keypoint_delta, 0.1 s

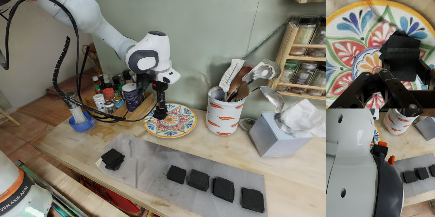R -44 455 646, -5 100 7, -12 -8 99, 45. Camera 524, -4 58 81, 100 7 0

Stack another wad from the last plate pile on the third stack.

R523468441504496498508504477
